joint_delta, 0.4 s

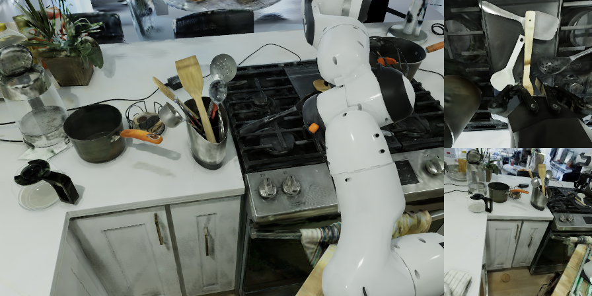R joints -33 51 -45 -52 31 87 -24, 410 -603 94, -10 7 -99, 69 72 -2, 41. Camera 59 396 768, 46 -53 -71, -76 -65 -1

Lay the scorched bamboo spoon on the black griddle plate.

R590374464340446508485548
